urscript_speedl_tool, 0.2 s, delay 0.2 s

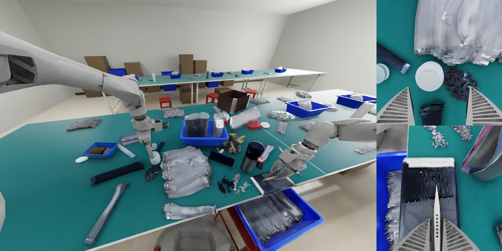R 494 601 340, -28 96 -6, -23 0 97, 17. L -237 497 447, 0 100 0, 37 0 -93, 90. Base. Camera 628, -1 57 82, 100 1 0

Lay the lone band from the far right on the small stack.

speedl(in_tool([-0.073, 0.014, -0.067, -0.26, -0.04, 0.98]), a=5) # right
rq_move(214) # right
speedl(in_tool([0.000, 0.000, 0.000, 0.00, 0.00, 0.00]), a=5) # left
rq_move(60) # left
set_base([0.000, 0.000, 0.00])
